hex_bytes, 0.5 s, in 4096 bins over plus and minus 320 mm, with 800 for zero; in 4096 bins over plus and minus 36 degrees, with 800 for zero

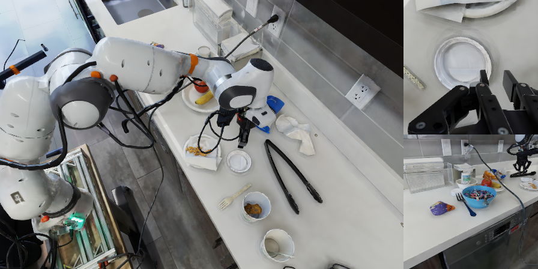R 152 813 441, -5 98 -20, 19 21 96, 25. Camera 880, 0 86 51, 100 0 0

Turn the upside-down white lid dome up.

7FE80080180A7FF7FCB44
